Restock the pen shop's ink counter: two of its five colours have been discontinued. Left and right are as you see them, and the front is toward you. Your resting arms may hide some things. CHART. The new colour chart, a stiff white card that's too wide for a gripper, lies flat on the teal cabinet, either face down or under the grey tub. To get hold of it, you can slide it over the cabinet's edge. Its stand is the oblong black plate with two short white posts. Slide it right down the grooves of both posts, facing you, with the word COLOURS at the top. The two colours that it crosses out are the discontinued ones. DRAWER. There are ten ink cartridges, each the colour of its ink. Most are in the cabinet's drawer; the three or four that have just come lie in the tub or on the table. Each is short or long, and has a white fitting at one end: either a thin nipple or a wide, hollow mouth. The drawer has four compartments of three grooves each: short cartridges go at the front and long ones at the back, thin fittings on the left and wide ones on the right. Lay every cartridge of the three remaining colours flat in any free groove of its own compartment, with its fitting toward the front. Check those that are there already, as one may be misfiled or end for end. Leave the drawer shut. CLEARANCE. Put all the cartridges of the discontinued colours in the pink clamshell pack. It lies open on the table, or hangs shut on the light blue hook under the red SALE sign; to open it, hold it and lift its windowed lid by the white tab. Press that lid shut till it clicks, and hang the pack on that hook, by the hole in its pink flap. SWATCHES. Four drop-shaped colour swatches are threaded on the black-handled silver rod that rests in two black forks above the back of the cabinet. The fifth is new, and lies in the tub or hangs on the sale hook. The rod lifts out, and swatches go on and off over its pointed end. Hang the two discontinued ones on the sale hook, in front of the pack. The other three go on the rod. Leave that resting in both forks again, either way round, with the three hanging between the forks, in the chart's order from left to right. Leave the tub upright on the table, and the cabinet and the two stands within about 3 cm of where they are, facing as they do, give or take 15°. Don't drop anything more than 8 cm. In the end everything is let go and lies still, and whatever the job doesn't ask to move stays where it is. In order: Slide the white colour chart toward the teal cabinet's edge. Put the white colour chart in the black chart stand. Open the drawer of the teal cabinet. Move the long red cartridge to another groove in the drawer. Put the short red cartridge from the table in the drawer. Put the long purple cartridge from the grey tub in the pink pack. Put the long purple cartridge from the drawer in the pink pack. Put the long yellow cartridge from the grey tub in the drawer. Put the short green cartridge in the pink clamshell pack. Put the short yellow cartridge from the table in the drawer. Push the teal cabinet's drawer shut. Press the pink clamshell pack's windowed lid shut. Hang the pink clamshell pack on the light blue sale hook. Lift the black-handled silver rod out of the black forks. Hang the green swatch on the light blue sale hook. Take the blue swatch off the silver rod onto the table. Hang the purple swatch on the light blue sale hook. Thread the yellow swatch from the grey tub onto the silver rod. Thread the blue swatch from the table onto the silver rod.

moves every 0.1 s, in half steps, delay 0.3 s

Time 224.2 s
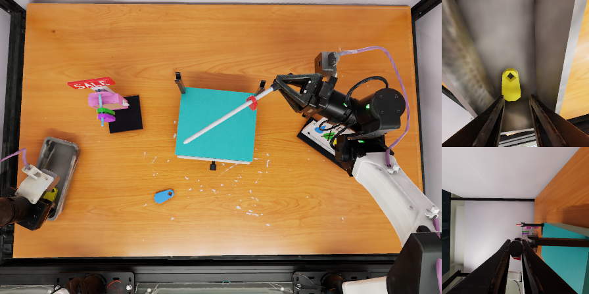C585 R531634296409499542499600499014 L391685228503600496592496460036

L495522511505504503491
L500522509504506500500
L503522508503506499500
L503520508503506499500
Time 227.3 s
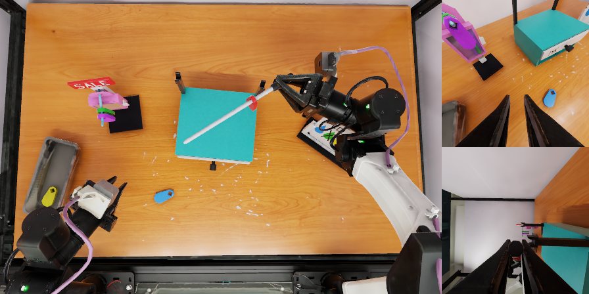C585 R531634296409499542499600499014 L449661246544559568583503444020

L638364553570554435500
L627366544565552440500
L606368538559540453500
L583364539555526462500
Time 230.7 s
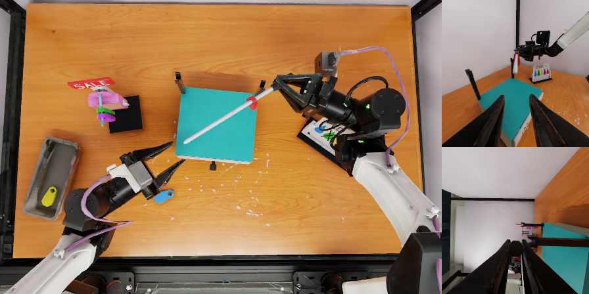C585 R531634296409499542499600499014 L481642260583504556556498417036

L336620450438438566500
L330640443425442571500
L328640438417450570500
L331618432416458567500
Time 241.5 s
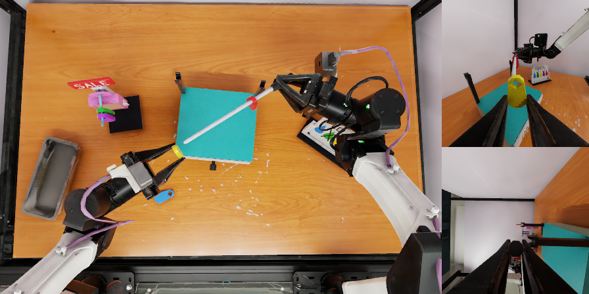C585 R531634296409499542499600499015 L483641260584500554554499416027

L512498512
L512500512
L510504511
L509506513
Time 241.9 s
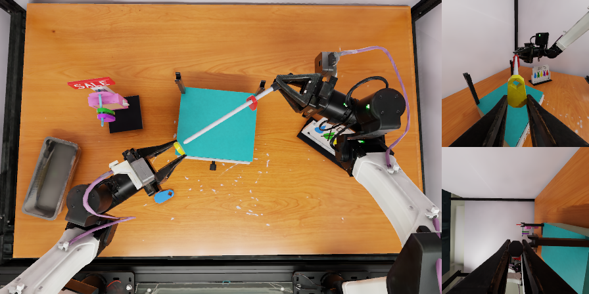C585 R531634296409499542499600499015 L484641262585500553553499415027

L508506512
L508504512
L507502514
L505502513
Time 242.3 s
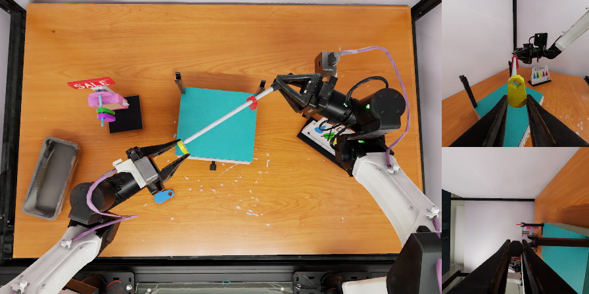C585 R531634296409499542499600499015 L486641262585500552552499415027

L504504511
L503506508
L502506505
L501506507
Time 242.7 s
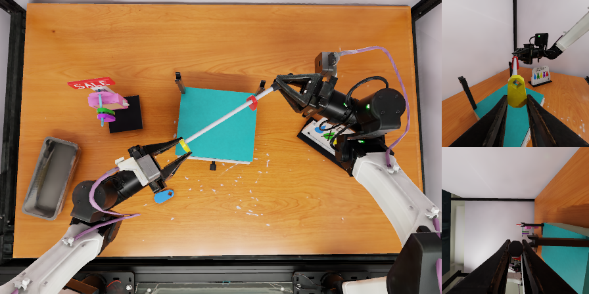C585 R531634296409499542498600499015 L487641263585500552552499415027

L501504507
L502504505
L500504504
L499504502
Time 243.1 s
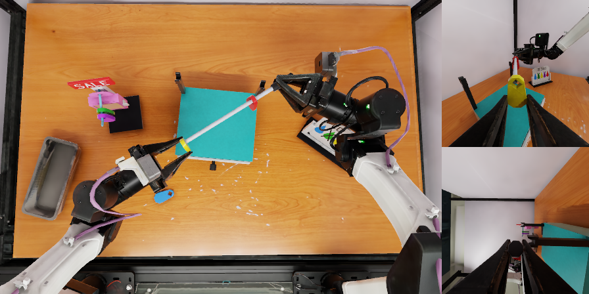C585 R531634296409499542498600499015 L487641264585500553553499415027

L499504502
hold
hold
hold
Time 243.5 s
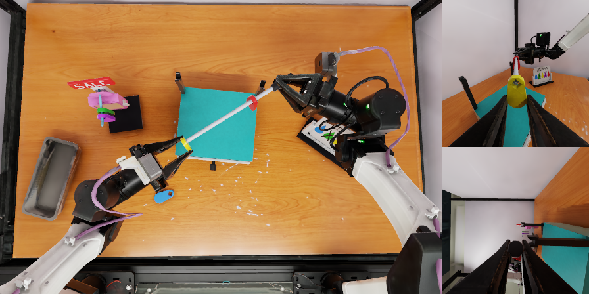C585 R531634296409499542498600499015 L487641264584500554554499416027

hold
L504502502
L506500505
L510500507500502500500
L512500508
L514500509
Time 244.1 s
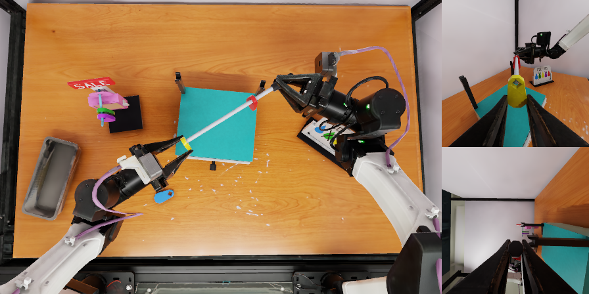C585 R531634296409499542498600499015 L487641264584500554554499416027

L515500507
L511500505
L510500507
L512500508
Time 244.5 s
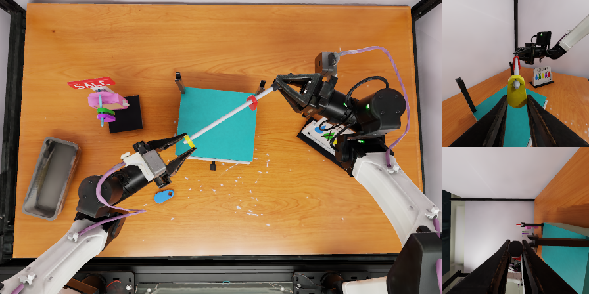C585 R531634296410499543498600499015 L489641266585500553553500415027

L512500508
L514500509
L514500509
L512498508
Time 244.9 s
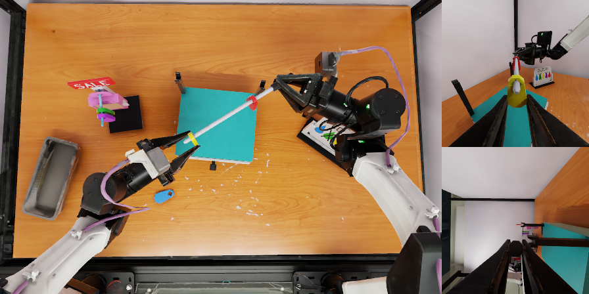C585 R531634296410499543498600499015 L491641267585501553553499415027

L512498508
L512498508
L512500508
L514500509
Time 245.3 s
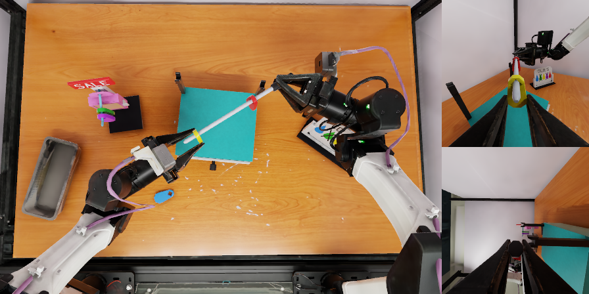C585 R531634296410499543498600499015 L493641268585501553553499415027

L514500509
L512498508
L514498509
L514500509
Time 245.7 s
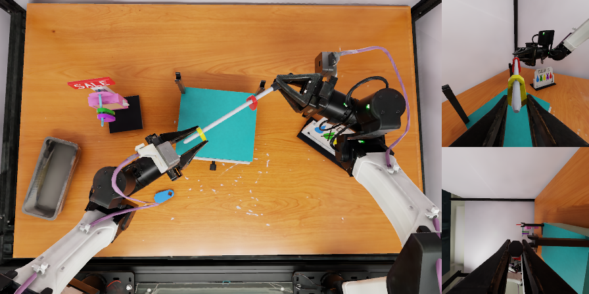C585 R531634296410499543498600499015 L495641269585501553553499415027

L510500507
L507500503
hold
hold
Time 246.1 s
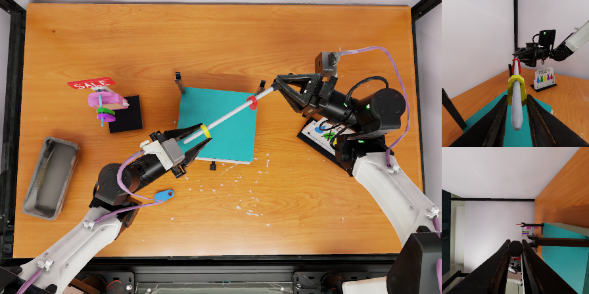C585 R531634296410499543498600499015 L497641271585501553553499415027

hold
hold
L500498500500500500517
L500498500500500500517
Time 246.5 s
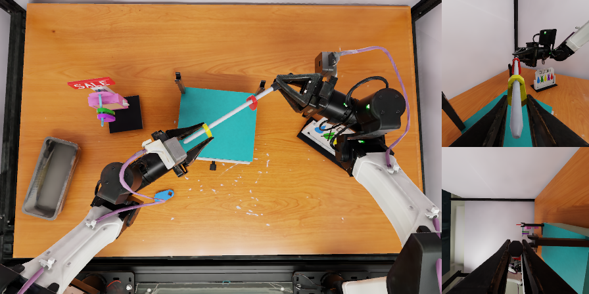C585 R531634296410499543498600499015 L498641271585501553553499415027

L500498500500500500513
hold
hold
hold
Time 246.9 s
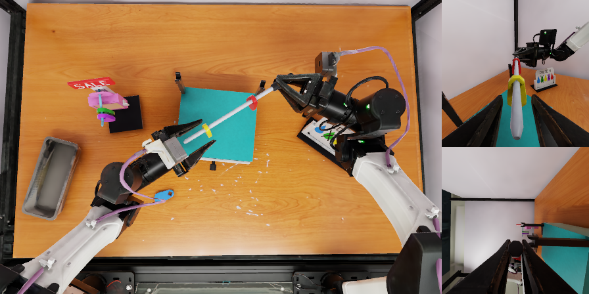C585 R531634296410499543498600499015 L498641271585501553553499415043

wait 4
L481498489
L461498480
L433498460
L411498441
L411494435500502500500
L425492434501504503500
L452508438490504513500
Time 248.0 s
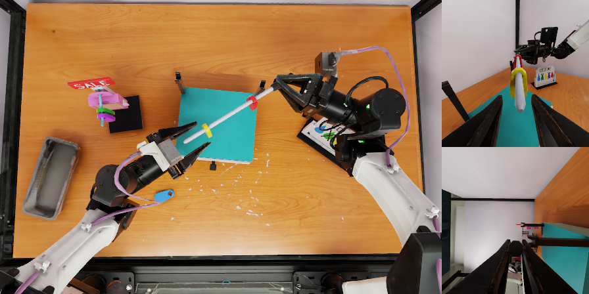C585 R531634296410499543498600499015 L493643269584503555555498416043

L471532440474500523500
L476564438455496541500
L471596434439492555500
L464620430430492569500
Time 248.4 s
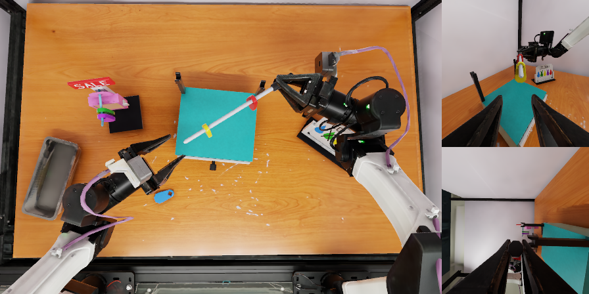C585 R531634296410499543498600499015 L481640262582504557557499418043

L459626432429494577500
L454624432430498584500
L449622424433502588500
L448616418436508591500
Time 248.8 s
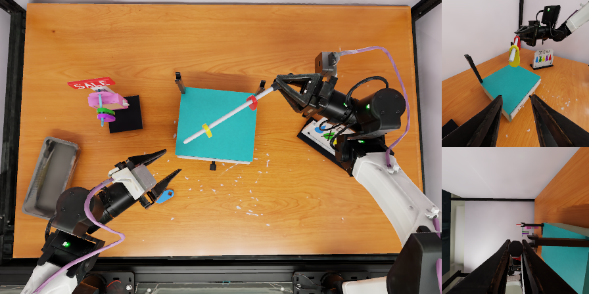C585 R531634296410499543498600499015 L479645255577532556560496420043

L444614417437514592500
L439612417438520595500
L437602418443524595500
L437584422448528588500
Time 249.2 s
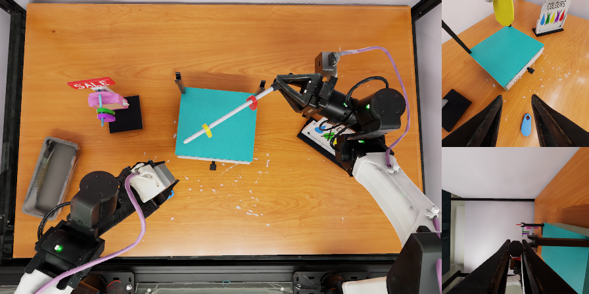C585 R531634296410499543498600499015 L476656249557571541560499420043

L440570426453528582500
L444552436461524566500
L450538446469518552500
L457522460478510534500
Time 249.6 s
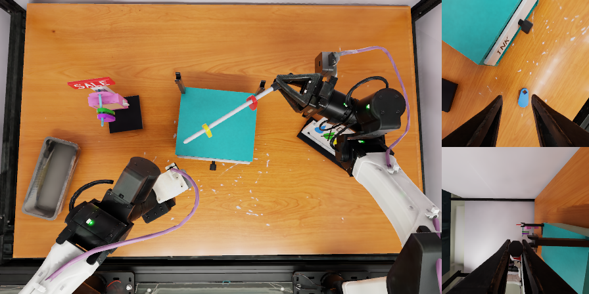C585 R531634296410499543498600499015 L471669241525595516549502413043

L468512470484506521500
L475508477489502515500
L482508481489502510500
L484508482490500508500
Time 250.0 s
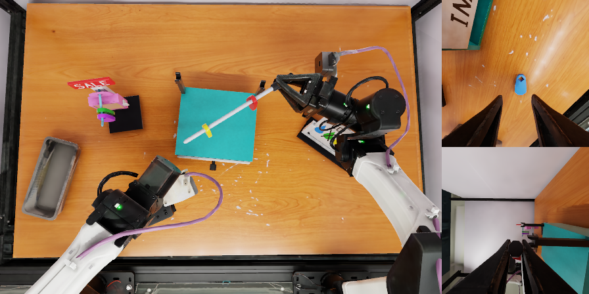C585 R531634296410499543498600499015 L467674236504600504541502409043

L486508483490500507500
L488506483493500506500
L492504490494500504500
L494504493
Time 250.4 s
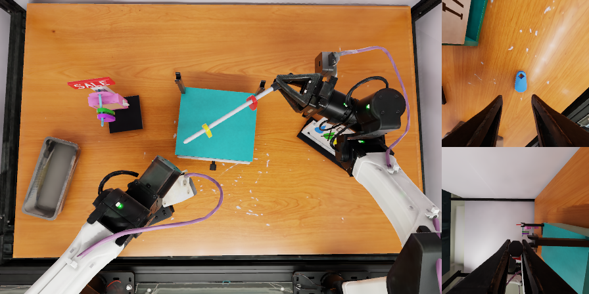C585 R531634296410499543498600499015 L466674235502600503540502408043

L496504494
hold
hold
hold
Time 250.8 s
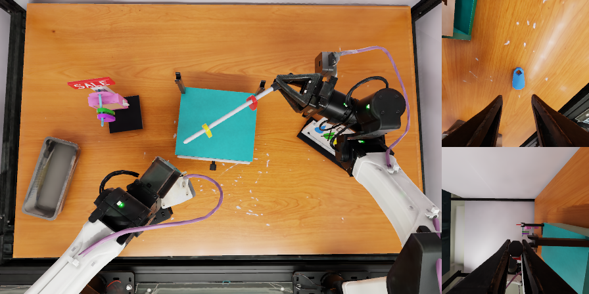C585 R531634296410499543498600499015 L465675233500600500540500408043

L495518497
L490536498501502498500
L486552491
L486564491
L494558499503502497500
L499552506504502495500
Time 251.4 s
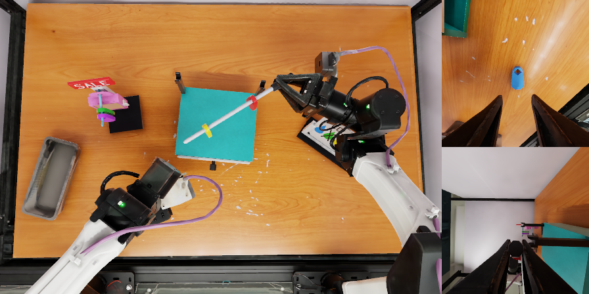C585 R531634296410499543498600499015 L464677232499600499539499408043

L504544511506500496500
L504542511506500496500
L503532508
L499522506
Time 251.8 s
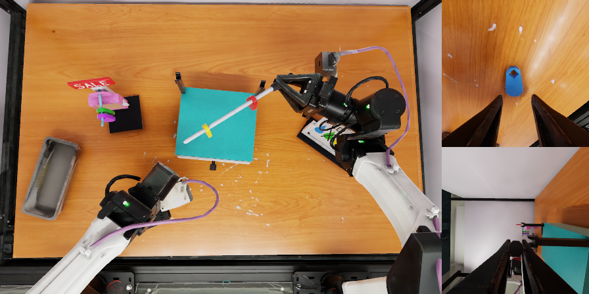C585 R531634296410499543498600499015 L462684230498600498537498407043

L500512504
L498510504
L497510501501498498494
L496510500500498500494
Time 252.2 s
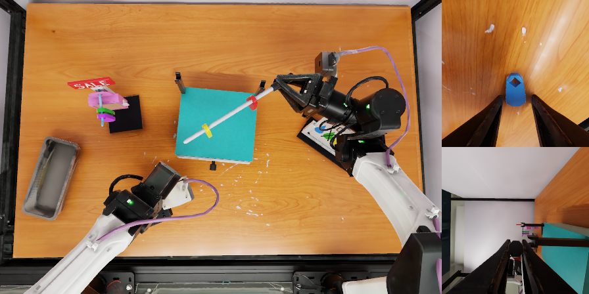C585 R531634296410499543498600499015 L463688231499600499537499407043

L496508500500498500488
L496508500502498501488
L496508500502498501488
L494508499500498500491
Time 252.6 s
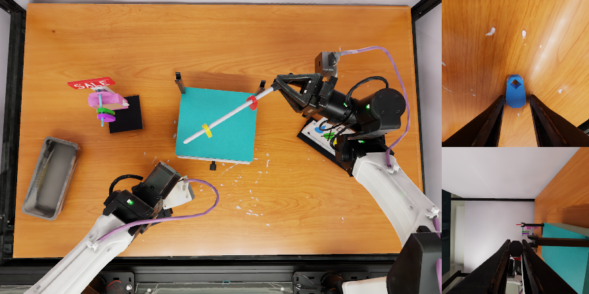C585 R531634296410499543498600499015 L463688231500600499537499407037

L494508499500498500492
L494508499500498500494
L494508499502500501494
L494508499501500503504
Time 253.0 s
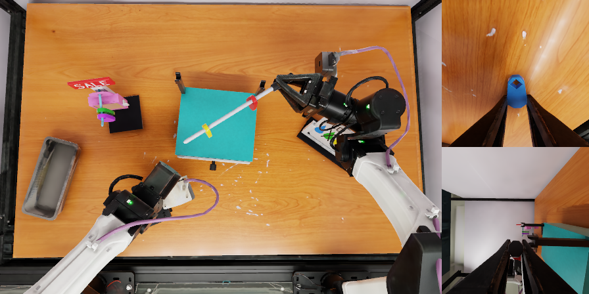C585 R531634296410499543498600499015 L463688231500600499537499407027

L494508499
L494508499
L496508500
L494492499
L496478500
L496464500
L496452500
L498434504503498499500
L503418508504498495500
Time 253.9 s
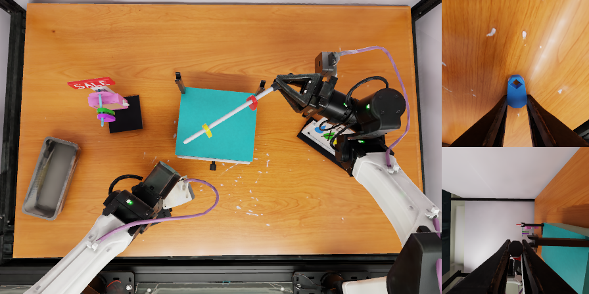C585 R531634296410499543498600499015 L463688231500600499537499407027

L509418518512492484500
L512426521516486474500
L518430528523478455500
L526432534529470438500
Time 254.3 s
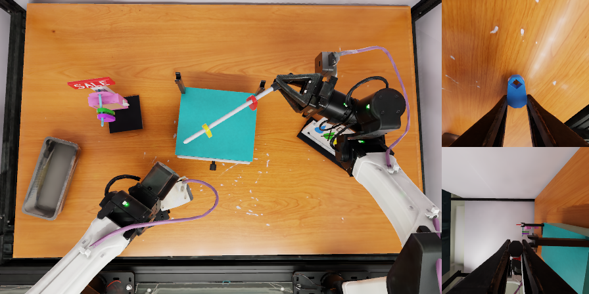C585 R531634296410499543498600499015 L462683231499600499538500407027

L536430541535468424500
L549424551540468413500
L564414563546472405500
L569404570551478400500
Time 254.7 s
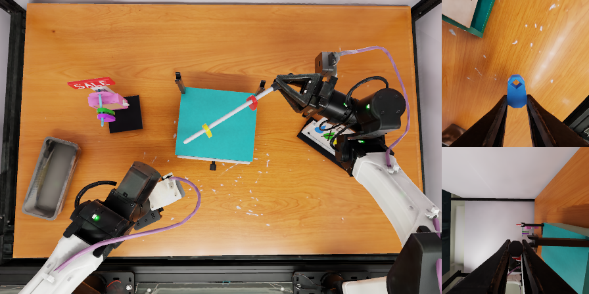C585 R531634296410499543498600499015 L462675235515598511547503412027

L573394576556486398500
L573382580561492398500
L572372582564500400500
L570360583570506402500
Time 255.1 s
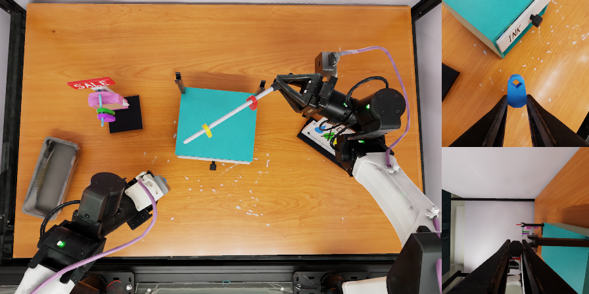C585 R531634296410499543498600499015 L465669240545583533561498421027

L563354578572514412500
L558356571572518421500
L548360558569520433500
L542364546567522441500
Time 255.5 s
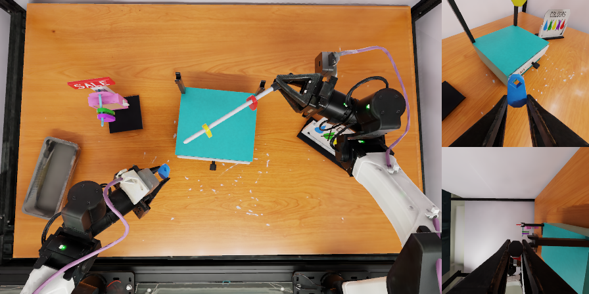C585 R531634296410499543499600499015 L472662250569551551563491423027

L543378531556518455500
L545396523544514467500
L538406513534512478500
L531418510527510484500
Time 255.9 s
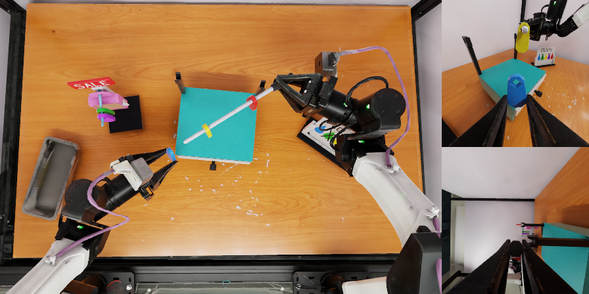C585 R531633296410499543499600499015 L477654259581520556558492419027

L521434507521508488500
L515448505516506490500
L514450502514506489500
L514452502513506491500
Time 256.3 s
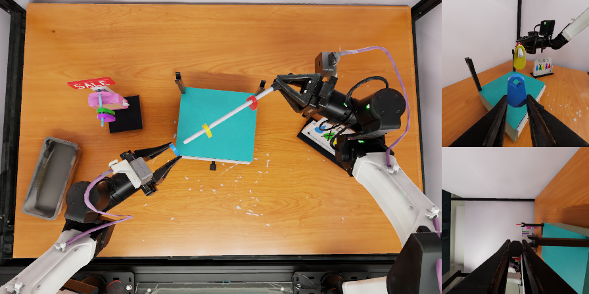C585 R531633296410499543499600499015 L480648262583508555556497417027

L514458502512506492500
L511470501510504493500
L504484500504504495500
L501496498
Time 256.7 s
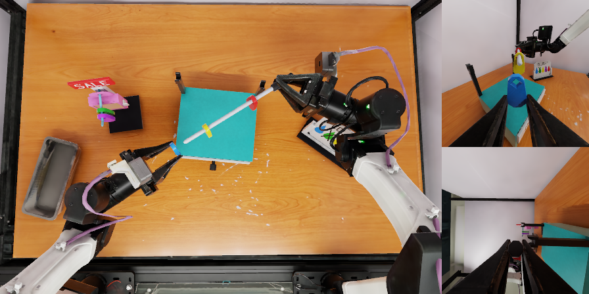C585 R531633296410499543499600499015 L481644262584504554555498416027

hold
L497506501
L497506503
L497506503
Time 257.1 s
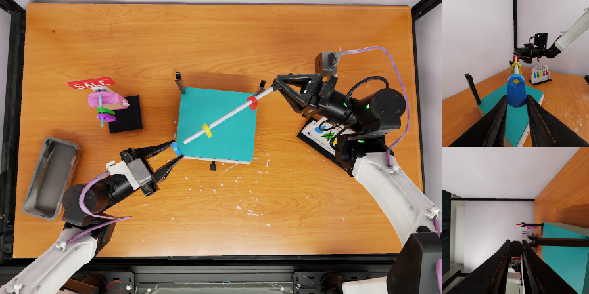C585 R531633296410499543499600499015 L483641262585500552552500415027

L499506502
L499506502
L499506502
L499504502
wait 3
L505502504
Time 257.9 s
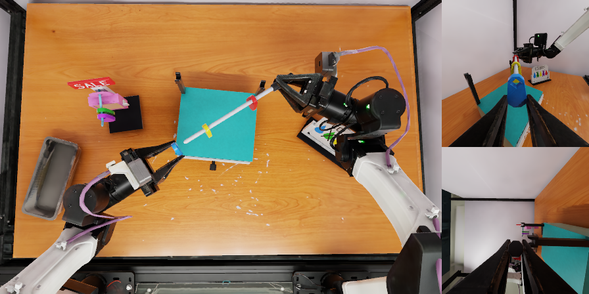C585 R531633296410499543499600499015 L483641262585500552552499415027

L508502506
L512500508
L512502508497496501500
L512504508
L511506510
L508504512
L508506512
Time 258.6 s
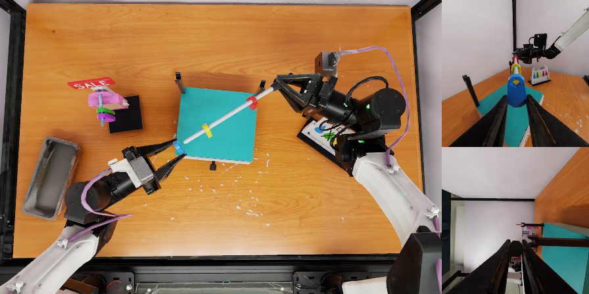C585 R531633296410499543499600499015 L484640262586500551551500414027

L507504510
L507504510
L505504509
L503504508
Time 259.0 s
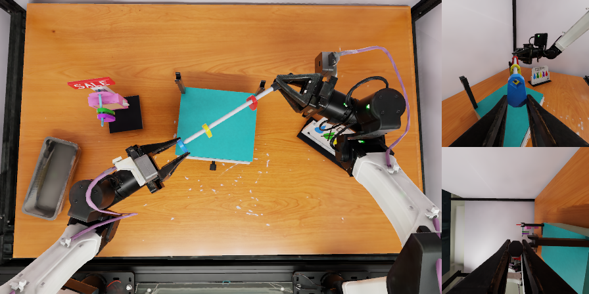C585 R531633296410499543499600499015 L486641263586500552552499414027

L502504505
L500504504
L500502504
L500502504
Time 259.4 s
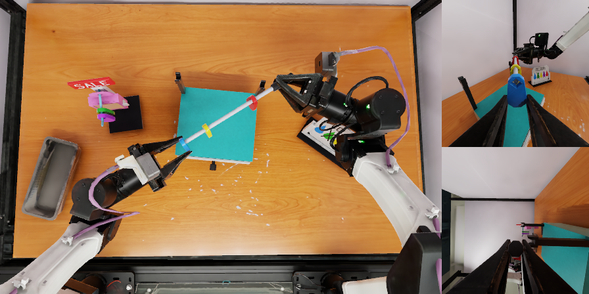C585 R531633296410499543499600499015 L487641264586500552552499414027

hold
hold
hold
hold
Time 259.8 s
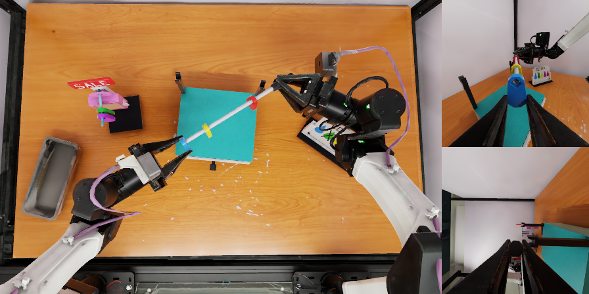C585 R531633296410499543499600499015 L487641264585501553553499415027

hold
L504500502
L507500503
L510498507
L510498507
L512498508
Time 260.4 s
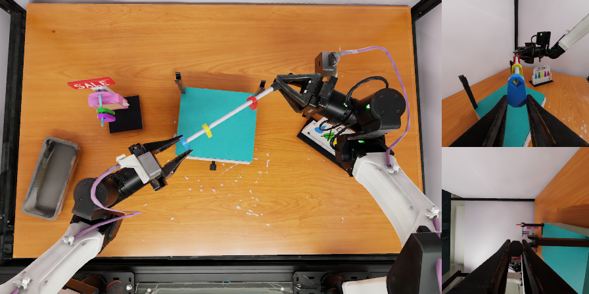C585 R531633296410499543499600499015 L487641265585501553553499415027

L512498508
L514498509
L514500509
L512500508
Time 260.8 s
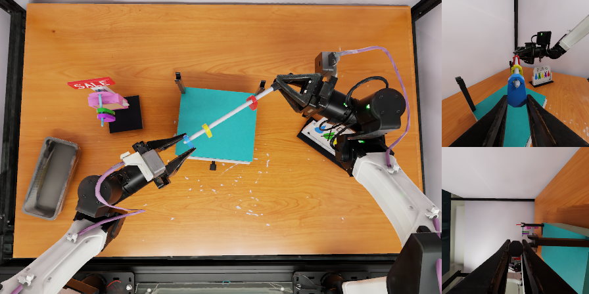C585 R531633296410499543499600499015 L489641266585501553553499415027

L512500508
L512498508
L510498507
L512498508
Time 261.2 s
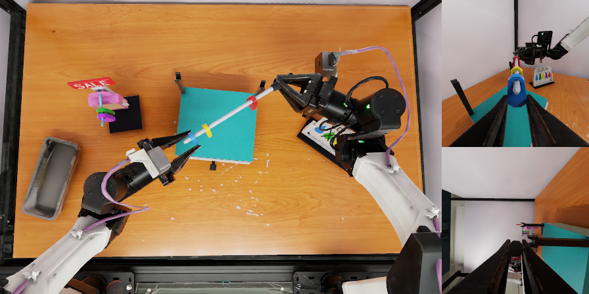C585 R531633296410499543499600499015 L491641267585501553553499415027

L512500508
L510500507
L512500508
L512500508
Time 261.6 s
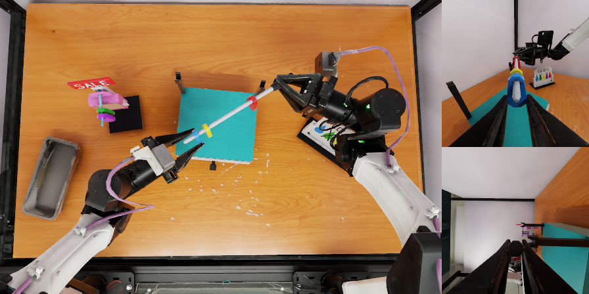C585 R531633296410499543499600499015 L493641268585501553553499415027

L510498507
L505498504
hold
hold
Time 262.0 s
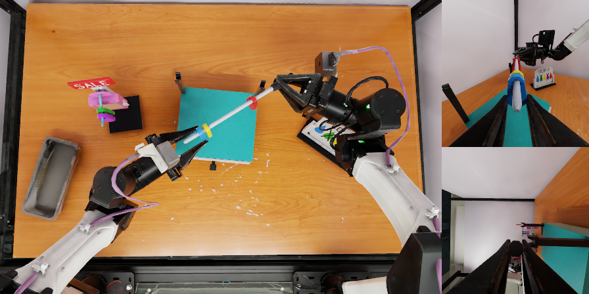C585 R531633296410499543499600499015 L495641269585501553553499415027

hold
L500498500502502501517
L500498500502502501517
L500498500502502501513
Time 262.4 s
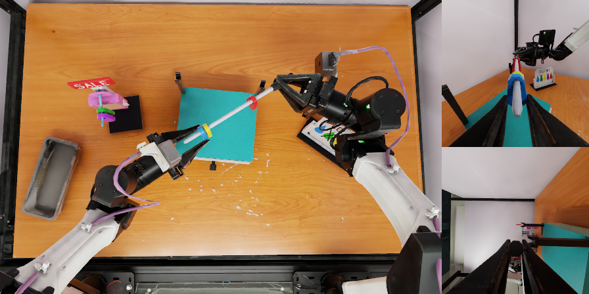C585 R531633296410499543499600499015 L495641270585501553553499415027

hold
L499504497
L499504497
L500502496
